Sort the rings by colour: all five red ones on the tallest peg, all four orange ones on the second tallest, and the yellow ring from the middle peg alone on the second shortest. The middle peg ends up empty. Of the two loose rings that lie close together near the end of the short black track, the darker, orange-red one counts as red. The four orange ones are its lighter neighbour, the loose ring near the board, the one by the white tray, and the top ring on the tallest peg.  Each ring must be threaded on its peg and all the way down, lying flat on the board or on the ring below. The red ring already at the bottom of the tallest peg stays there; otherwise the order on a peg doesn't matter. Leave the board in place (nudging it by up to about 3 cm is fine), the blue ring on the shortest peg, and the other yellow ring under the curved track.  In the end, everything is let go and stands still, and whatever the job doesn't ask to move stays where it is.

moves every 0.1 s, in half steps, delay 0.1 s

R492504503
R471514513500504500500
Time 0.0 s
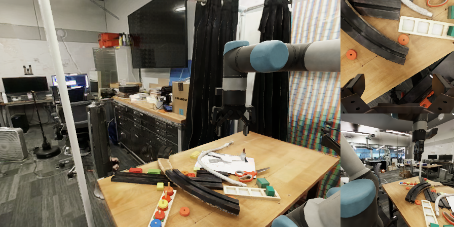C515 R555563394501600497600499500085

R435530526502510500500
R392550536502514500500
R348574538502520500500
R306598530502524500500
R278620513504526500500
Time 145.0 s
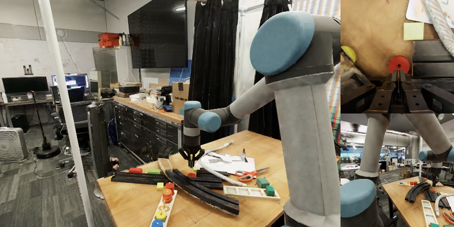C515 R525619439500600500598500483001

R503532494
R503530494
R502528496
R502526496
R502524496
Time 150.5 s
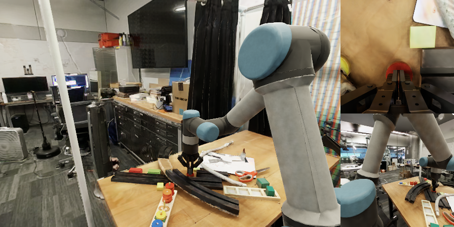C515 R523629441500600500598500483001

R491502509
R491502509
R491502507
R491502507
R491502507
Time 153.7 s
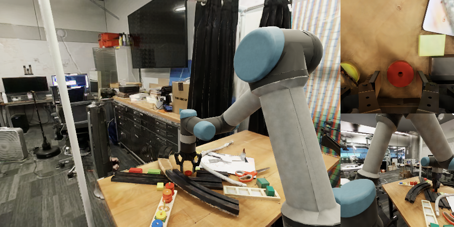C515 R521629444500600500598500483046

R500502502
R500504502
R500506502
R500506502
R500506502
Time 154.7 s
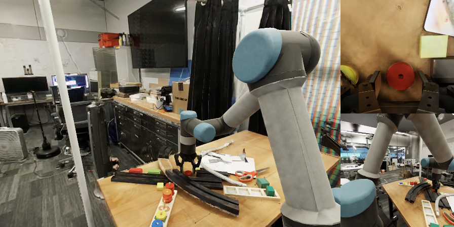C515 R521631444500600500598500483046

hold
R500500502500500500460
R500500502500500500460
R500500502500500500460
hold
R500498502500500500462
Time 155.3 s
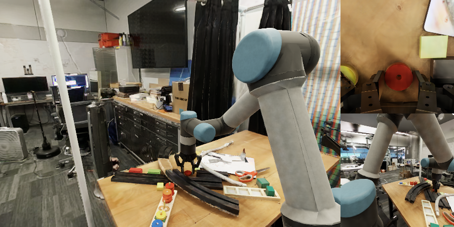C515 R521631445500600500598500483034

R500496500500500500466
R500496500500500500466
R500496500500500500466
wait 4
R500486502
R500474502
R500462502
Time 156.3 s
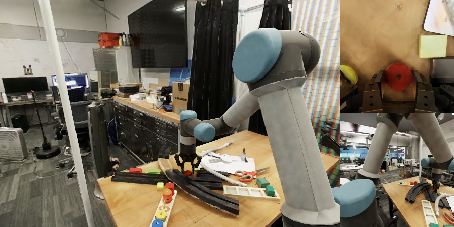C515 R521630444500600500598500483034

R500454502
R500450502
R500450502
R500460502
R500460502
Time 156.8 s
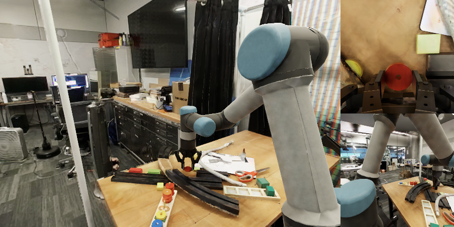C515 R521624444500600500598500483034

R500458502
R498454502
R498452502
R498450502
R500448502
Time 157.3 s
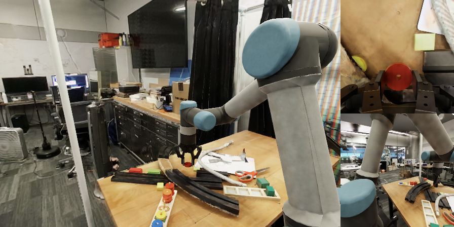C515 R521617444500600500598500483034

R500460502
R500470502
R500482502
R500490502
R500494502
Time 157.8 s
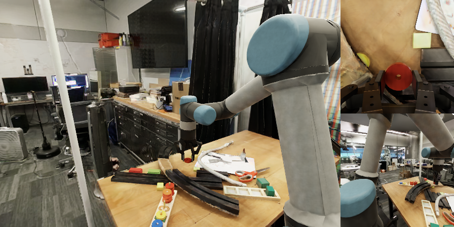C515 R521613444500600500598500483034

R500496502
hold
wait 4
R482502478
R441500422500502500490
R396502347500506500490
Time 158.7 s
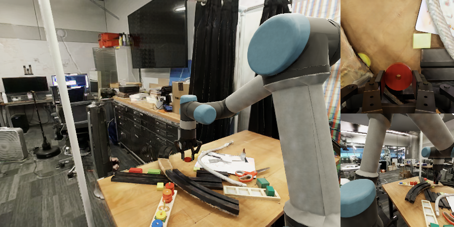C515 R520612444500600500598500483034

R364502278500508500490
R386504306500508500490
R395504293498508500490
R422506324498506500490
R446506370
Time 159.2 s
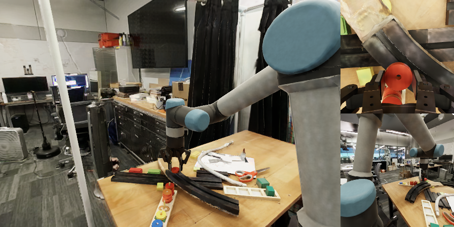C515 R503612416500600500598500479034

R468506413
R483504450
R493504471
R498504484
R499504488
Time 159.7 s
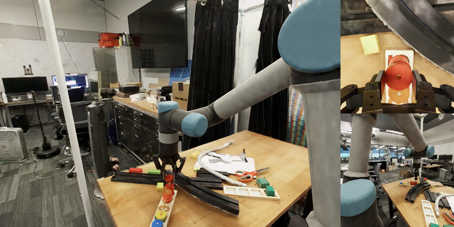C515 R499612406500600500598500478034

R501504492
R500504496
hold
hold
hold
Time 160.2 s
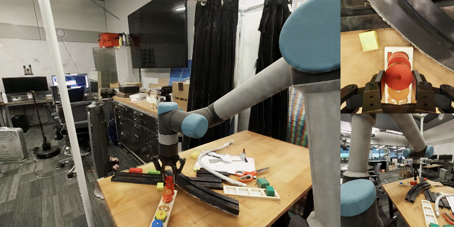C515 R499612405500600500597500478034

hold
R502504502
R502508502
R502510500
R502512500
R502512500
R502514500
R502514500
R502514500
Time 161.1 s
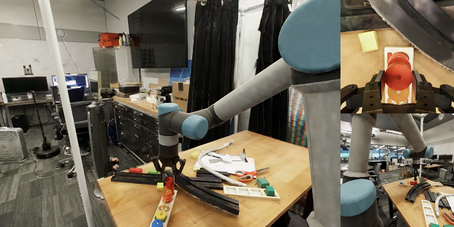C515 R499613405499600500597501478034

R502514500
R502510500
R502510502
R502510502
R502510502
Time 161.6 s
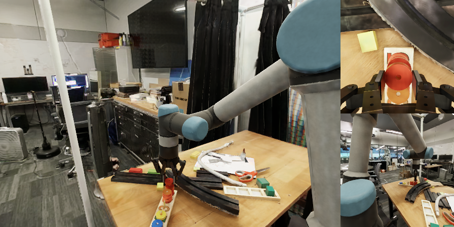C515 R499615405499600500597501478034

R502510500
R502512500
R502510500
R502510502
R500510502
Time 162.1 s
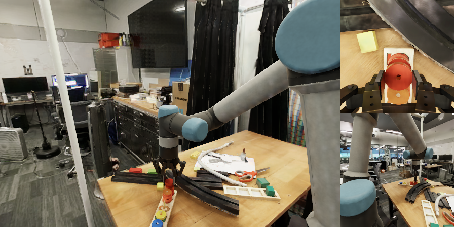C515 R499615405499600500597501478034

R500512504
R500512504
R500510504
R500508504
R500506502
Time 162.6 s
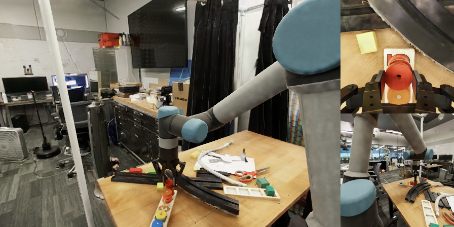C515 R498616405499600500597500478034

R500504502
hold
hold
hold
hold
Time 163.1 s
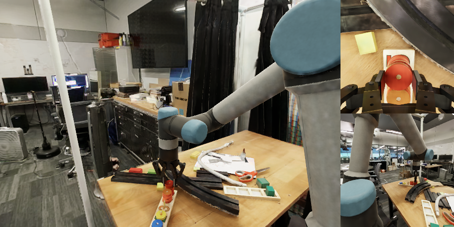C515 R499617405500600499598500478034

hold
R500498500502500500540
R500498500502500500540
R500498500500500500540
R500498500500500500540
R500486498500500500540
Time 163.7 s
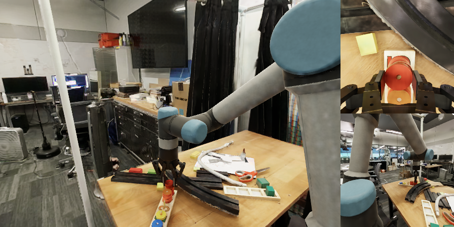C515 R498617406500600500598500478049

R500474498500500500536
R500462498500500500520
R500454500500500500511
R500450500500500500511
R500448500500500500506
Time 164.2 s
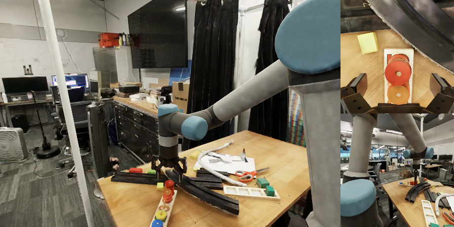C515 R499613406500600500598500478085

R500452500
R500462500
R500474500
R500484500
R498490500
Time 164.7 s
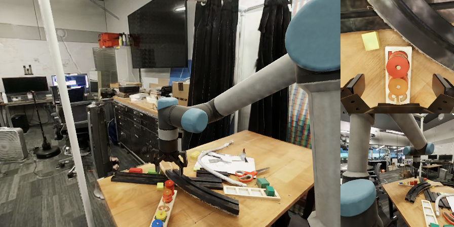C515 R499608406500600500598500478085

R498494500
R498496500
hold
hold
hold
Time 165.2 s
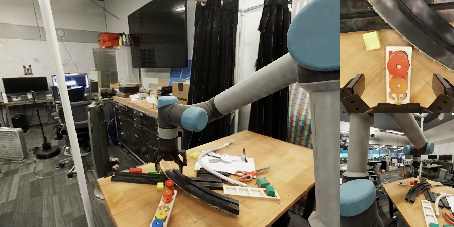C515 R499607406500600500598500478085

hold
hold
hold
hold
hold
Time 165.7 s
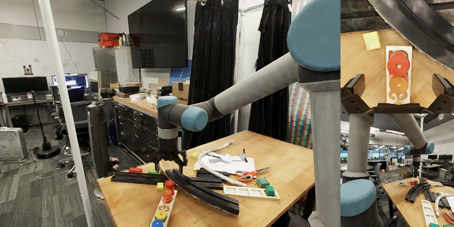C515 R498607406500600500598500478085

hold
hold
hold
hold
hold
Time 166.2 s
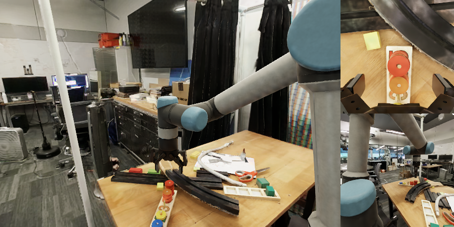C515 R498607406500600500598500478085

done
